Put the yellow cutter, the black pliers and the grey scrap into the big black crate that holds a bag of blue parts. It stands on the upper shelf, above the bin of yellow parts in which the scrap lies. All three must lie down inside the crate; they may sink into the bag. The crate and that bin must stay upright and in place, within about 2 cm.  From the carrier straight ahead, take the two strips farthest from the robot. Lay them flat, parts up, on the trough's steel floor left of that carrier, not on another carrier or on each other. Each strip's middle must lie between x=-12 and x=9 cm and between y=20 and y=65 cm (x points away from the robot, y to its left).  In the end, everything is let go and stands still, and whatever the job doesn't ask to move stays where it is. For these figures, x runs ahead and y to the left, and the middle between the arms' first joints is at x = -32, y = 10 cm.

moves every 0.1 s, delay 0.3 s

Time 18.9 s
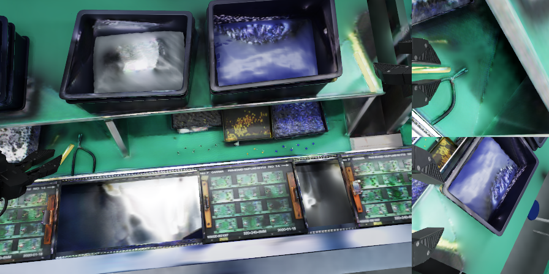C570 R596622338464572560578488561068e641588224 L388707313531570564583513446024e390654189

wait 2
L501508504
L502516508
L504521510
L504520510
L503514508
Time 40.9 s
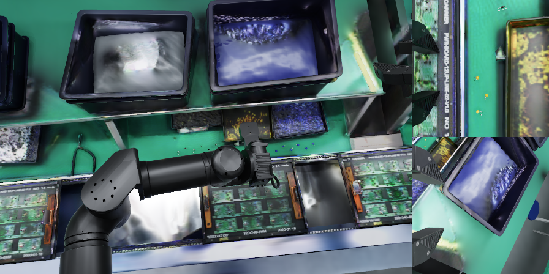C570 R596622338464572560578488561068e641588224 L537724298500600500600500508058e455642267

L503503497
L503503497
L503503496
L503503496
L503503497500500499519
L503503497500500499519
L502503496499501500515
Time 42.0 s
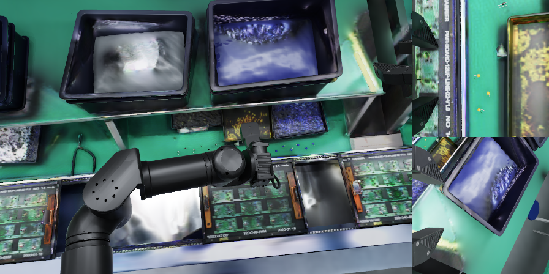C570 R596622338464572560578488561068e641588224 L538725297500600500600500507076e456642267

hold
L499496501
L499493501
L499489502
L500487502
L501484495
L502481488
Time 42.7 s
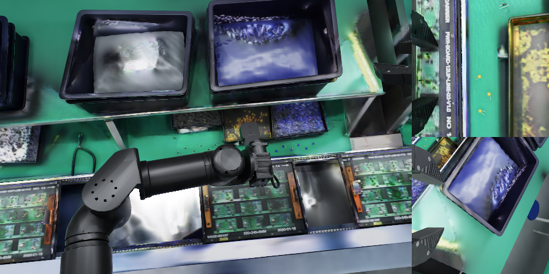C570 R596622338464572560578488561068e641588224 L538723297500600499600500508076e455641267

L503478483
L503478482
L503485489
L502493496
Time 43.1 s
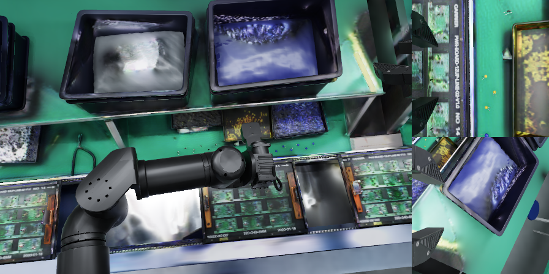C570 R596622338464572560578488561068e641588224 L538717293500600499600500508076e454640267

L500498501
L500498501
L500498501
L500498501
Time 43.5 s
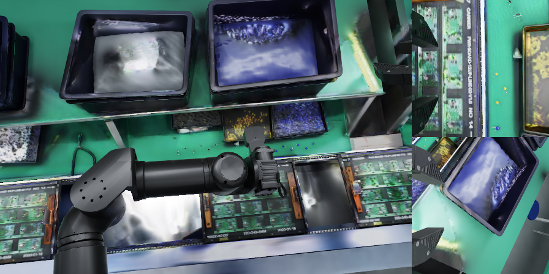C570 R596622338464572560578488561068e641588224 L539714290500600499600500507076e453638268

L500498501
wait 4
L499508508
L499517516
L499523517
L499524513500501501500
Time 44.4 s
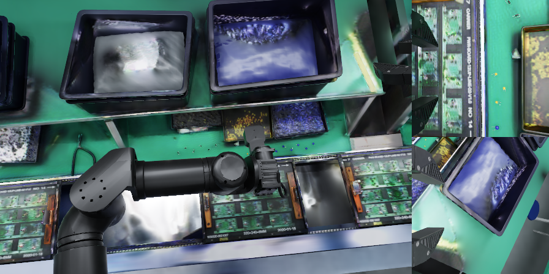C570 R596622338464572560578488561068e641588224 L539714291500600499600500507076e453639268

L499519507
L499515503
L501511500
L501508498
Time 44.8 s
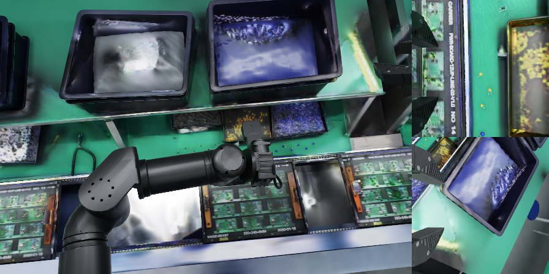C570 R596622338464572560578488561068e641588224 L538722297500600500600500507076e455641267

L501505498500500500478
L500504498500500500478
L501503498500500499483
L501502498499501499493
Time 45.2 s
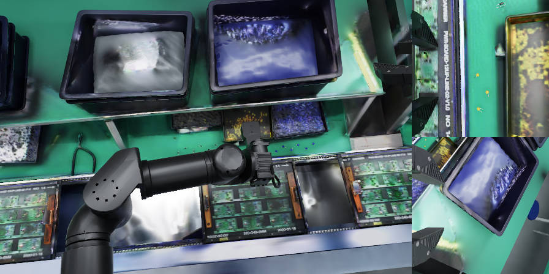C570 R596622338464572560578488561068e641588224 L538724298500600500600500507072e456642267

L502502498
L502502498
L502502498
L502502498500500499507
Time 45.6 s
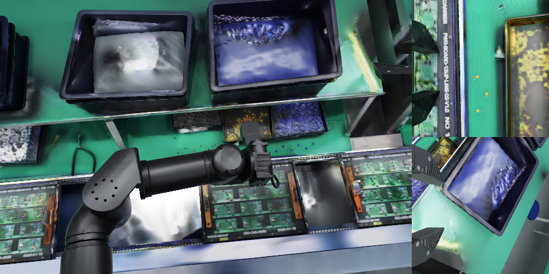C570 R596622338464572560578488561068e641588224 L537724298499600500600501506058e456642267

L502502498
L502502498
L503502497
L503502497
L503502498
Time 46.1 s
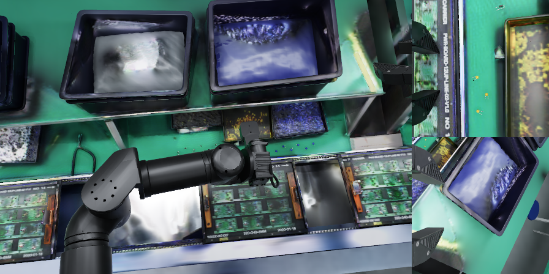C570 R596622338464572560578488561068e641588224 L537724298500600500600500507057e455642267

L503502498
L503502497
L503502497500500500520
L503502498500500500520
L502502497500501500516
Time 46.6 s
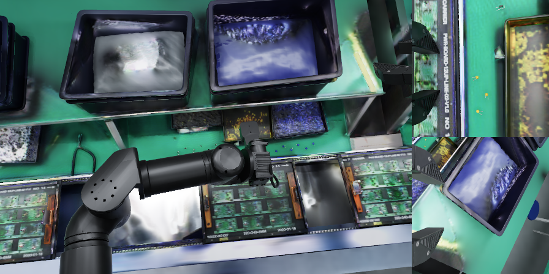C570 R596622338464572560578488561068e641588224 L537724298500600500600500507057e456642267

L499502499500500500506
hold
hold
hold
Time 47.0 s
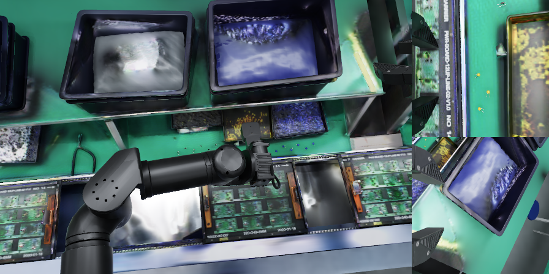C570 R596622338464572560578488561068e641588224 L538724297500600500600500506076e456642267

hold
L500496500
L499492501
L498489502
L498488503
L500485495
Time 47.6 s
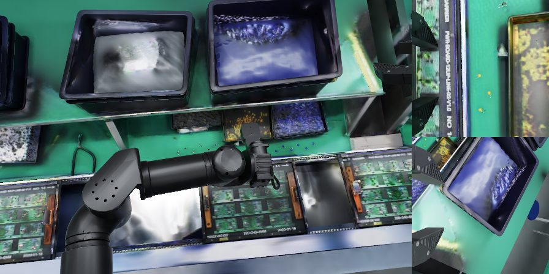C570 R596622338464572560578488561068e641588224 L538724297500600500600500507076e455641267

L502481489
L504478484
L503478483
L502485489
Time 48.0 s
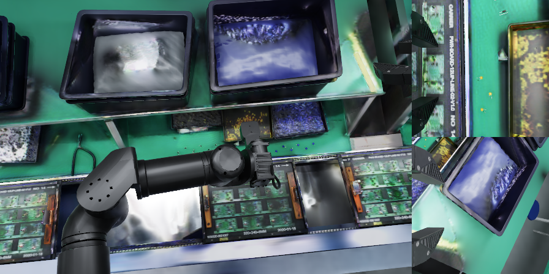C570 R596622338464572560578488561068e641588224 L537719295500600500600500507076e454640267

L501493497
L500498501
L500498502
L500498502
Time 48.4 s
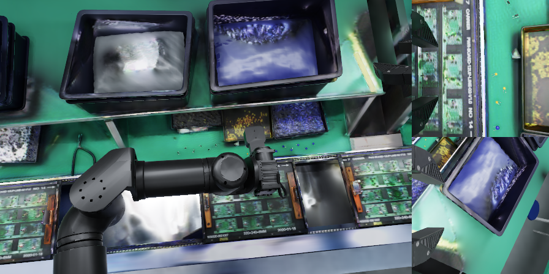C570 R596622338464572560578488561068e641588224 L538714290500600500600500507076e453638268

L500498501
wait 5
L500509508
L499518516500501501500
L498525517
L498526513
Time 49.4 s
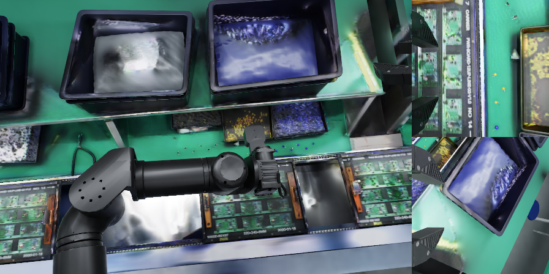C570 R596622338464572560578488561068e641588224 L539714292500600500600500506076e453638268

L499521507
L499516503
L500511500
L499508499
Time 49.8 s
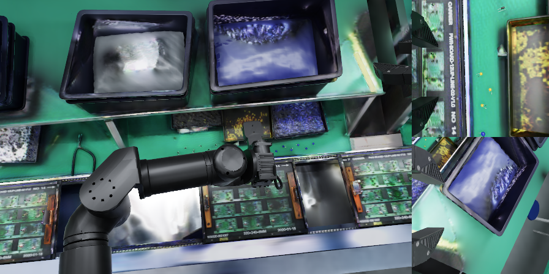C570 R596622338464572560578488561068e641588224 L538722297499600500600501506076e456640267

L500505499
L500504499
L500503499
L500503499
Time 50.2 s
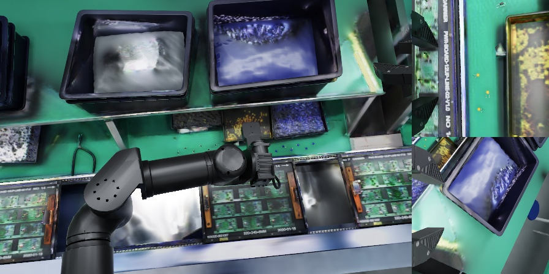C570 R596622338464572560578488561068e641588224 L538724298499600500600501506076e457642267

L500503499
L500503499
L500502499
hold
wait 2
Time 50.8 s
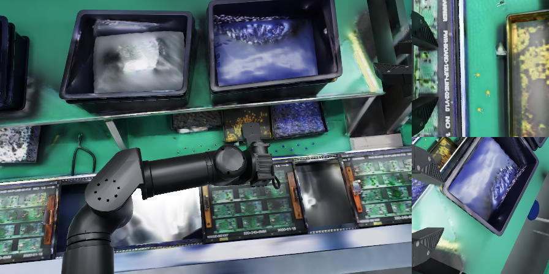C570 R596622338464572560578488561068e641588224 L538725297499600500600501506076e457642267

L500501500
L500502500
L500502500499500500479
L500501500499500500479
L498501500500500501483
L500503498500500500489
L500503498500500500489
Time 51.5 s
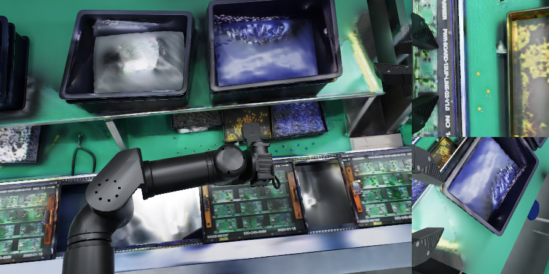C570 R596622338464572560578488561068e641588224 L538725298499600500600501506067e457642267

L500503498500500500489
L500503498
L500503498
L500503498
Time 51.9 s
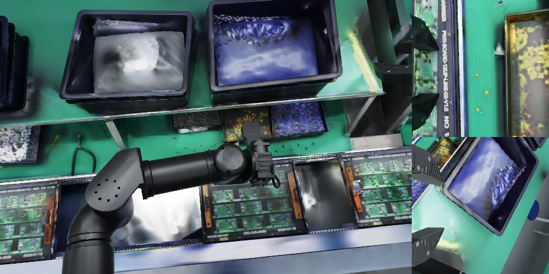C570 R596622338464572560578488561068e641588224 L538725298499600500600501506067e457641267

L500503498
L500503498
L500503498
L500503498
L500503498
L499496498
L499489498
L499473496
L499460498
L484454495
L467454492
L446472492
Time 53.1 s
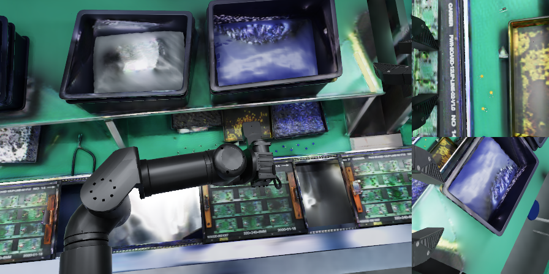C570 R596622338464572560578488561068e641588224 L537717296498600499600502506066e452639267

L435488492501499500490
L426499491e433484478
L427499491e436481472
L427498491
